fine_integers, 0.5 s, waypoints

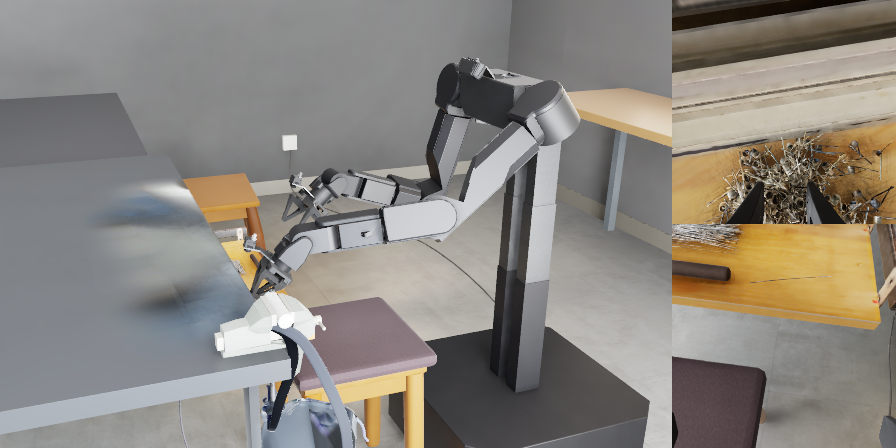R 506 -228 61, 76 6 -65, 10 -99 3, 99. L 703 107 27, 66 -11 -75, -18 -98 -1, 21. Camera 1087 1681 787, -33 -88 -34, -94 35 0
50643,-22798,6133,-28339,-1688,-13116,9888,70350,10651,2657,28715,-2581,10957,2059

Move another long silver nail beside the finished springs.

57915,-23138,5262,-29539,-2635,-9603,9887,69980,10573,3923,28719,-2596,10964,2282
